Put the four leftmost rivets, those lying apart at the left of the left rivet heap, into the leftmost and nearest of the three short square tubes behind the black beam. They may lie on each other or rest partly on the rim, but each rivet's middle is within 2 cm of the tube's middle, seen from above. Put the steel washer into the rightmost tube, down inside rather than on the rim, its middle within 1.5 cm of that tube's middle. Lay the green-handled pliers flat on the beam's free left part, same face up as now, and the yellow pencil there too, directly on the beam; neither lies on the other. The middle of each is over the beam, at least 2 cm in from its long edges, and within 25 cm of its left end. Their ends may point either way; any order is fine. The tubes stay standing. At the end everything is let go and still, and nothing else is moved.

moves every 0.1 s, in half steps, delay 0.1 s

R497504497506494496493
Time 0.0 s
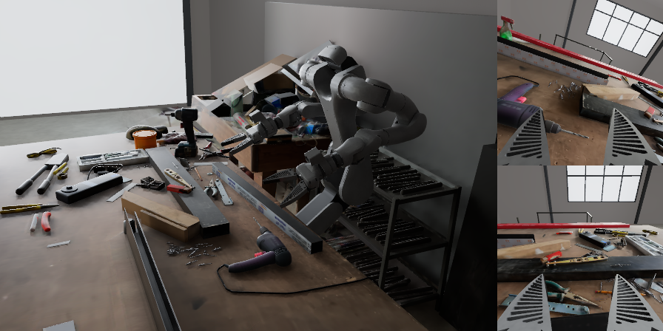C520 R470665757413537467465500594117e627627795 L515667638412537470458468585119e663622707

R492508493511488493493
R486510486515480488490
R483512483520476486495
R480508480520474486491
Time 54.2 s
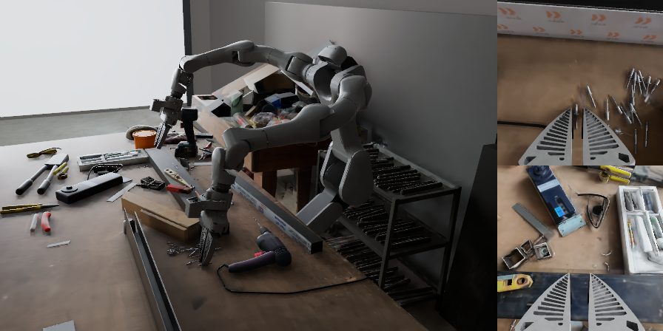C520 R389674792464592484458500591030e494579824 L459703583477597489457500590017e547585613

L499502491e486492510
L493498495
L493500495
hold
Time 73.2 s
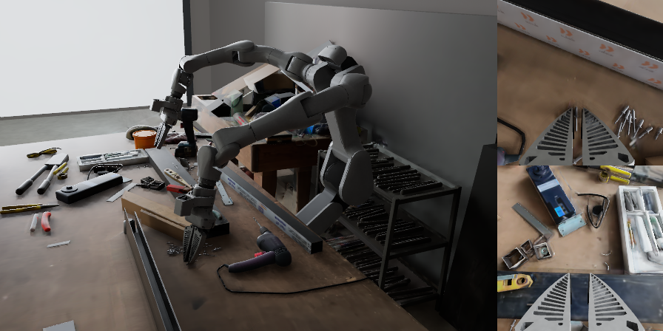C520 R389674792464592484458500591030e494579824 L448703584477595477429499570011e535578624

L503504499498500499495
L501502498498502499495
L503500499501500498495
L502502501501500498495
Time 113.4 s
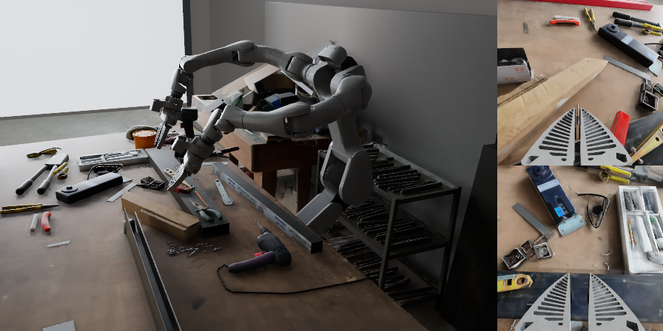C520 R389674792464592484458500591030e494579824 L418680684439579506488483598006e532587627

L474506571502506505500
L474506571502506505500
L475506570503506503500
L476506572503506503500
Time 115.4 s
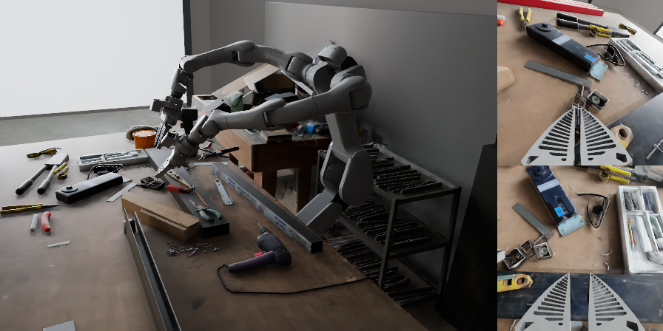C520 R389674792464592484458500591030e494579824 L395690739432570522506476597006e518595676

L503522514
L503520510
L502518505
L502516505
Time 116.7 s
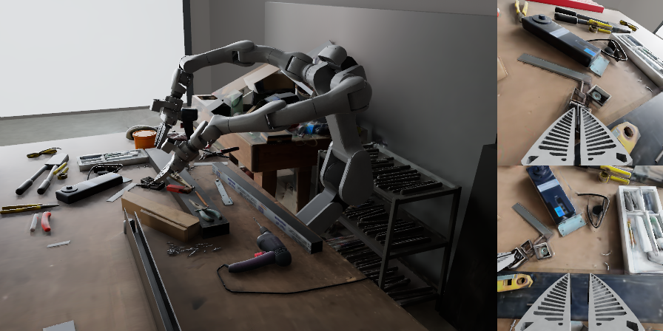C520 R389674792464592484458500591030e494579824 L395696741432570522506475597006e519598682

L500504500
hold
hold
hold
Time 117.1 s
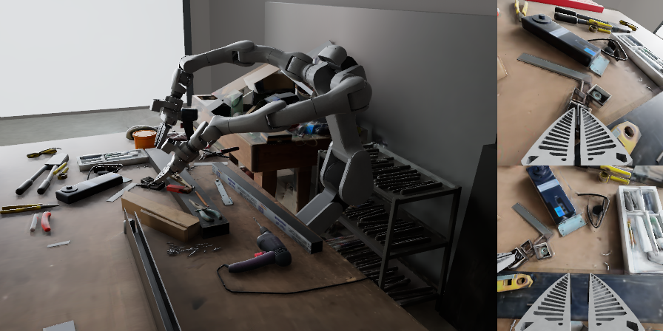C520 R389674792464592484458500591030e494579824 L395696740432570522506475597006e519598682

hold
L499500502500500500514
L499500502500500500507
hold
hold
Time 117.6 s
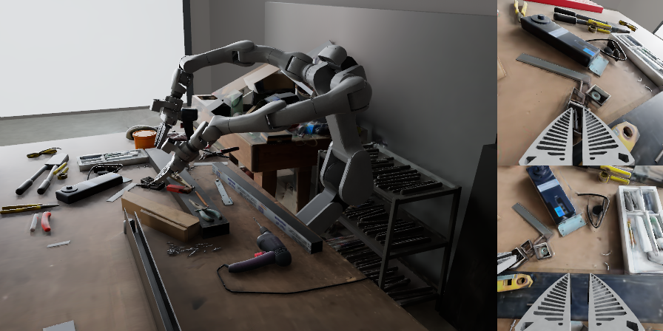C520 R389674792464592484458500591030e494579824 L395696741432570522506475597013e519598682

hold
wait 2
L502480501
L502460501
L507434492500500500536
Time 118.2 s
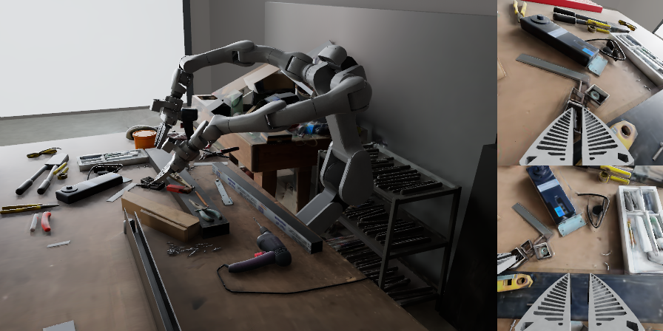C520 R389674792464592484458500591030e494579824 L395693742432570522506475597013e519597678

L517420487500500500536
L523422483500500500540
L526434482499500502540
L516462486499498502533e504502455
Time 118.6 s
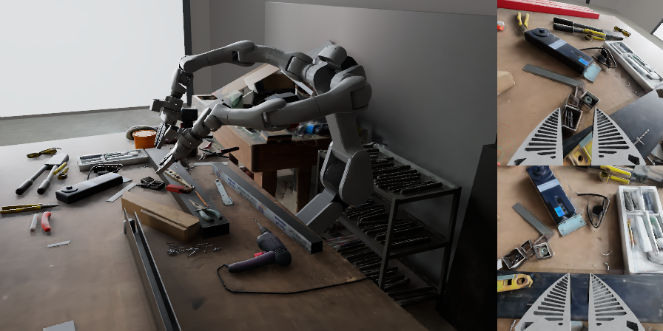C520 R389674792464592484458500591030e494579824 L401680740432570522507476597075e518593667

L503484491502498501516e502508482
L504504495501500498505
hold
hold
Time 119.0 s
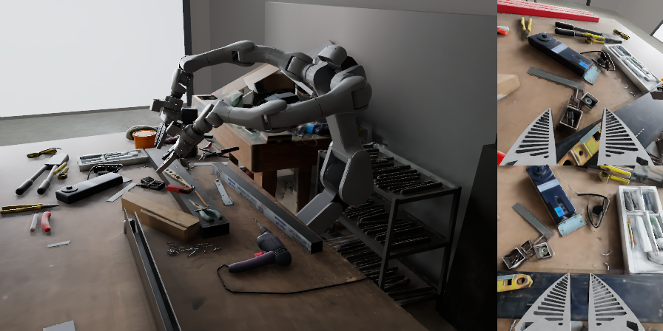C520 R389674792464592484458500591030e494579824 L401678739432569522507475597089e518593663

hold
hold
hold
hold
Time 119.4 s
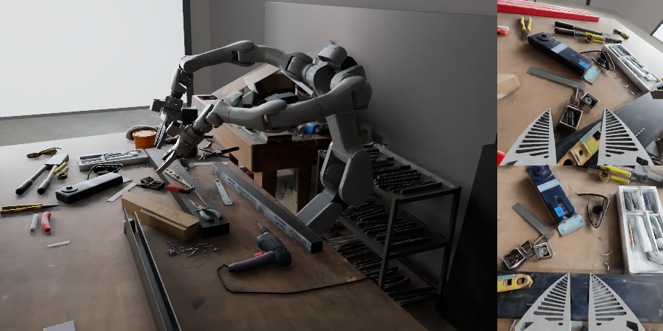C520 R389674792464592484458500591030e494579824 L401678739432570522507475597089e518593663

hold
hold
hold
hold
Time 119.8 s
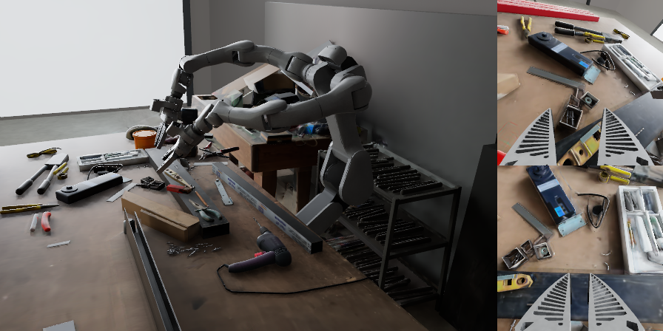C520 R389674792464592484458500591030e494579824 L401678739432570522506475597089e518593663

hold
hold
hold
hold
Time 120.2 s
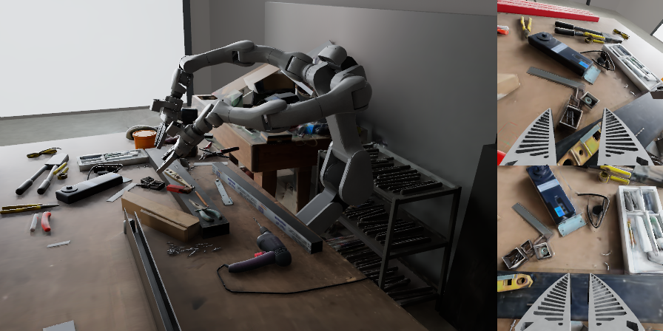C520 R389674792464592484458500591030e494579824 L401678739432570522506475597089e518593663

done
